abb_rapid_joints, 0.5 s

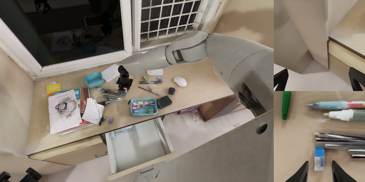R joints -51 -52 88 61 9 13 53, 553 -431 29, -5 13 -99, 93 38 0, 35. L joints -5 8 -1 -97 1 40 0, 607 271 153, 80 5 -60, -3 -99 -12, 89. Torso joints -203. Base. Head -57 58. Camera 183 -18 866, 29 -45 -84, -84 -55 0
T_ROB_R: MoveAbsJ [-50.7,-52.4,88.3,61.1,8.5,13.4,53.1], vmax, fine, tool0;
T_ROB_R: g_MoveTo 35.0;
T_ROB_L: MoveAbsJ [-4.6,7.8,-0.9,-97.1,0.5,39.7,0.1], vmax, fine, tool0;
T_ROB_L: g_MoveTo 89.0;
Set_torso [-202.6];
Set_base [0.0,0.0,0.0];
Set_head [-56.7,57.5];

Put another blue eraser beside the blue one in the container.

T_ROB_R: MoveAbsJ [-50.3,-51.5,88.4,59.6,8.7,14.0,52.5], vmax, fine, tool0;
T_ROB_R: g_MoveTo 7.7;
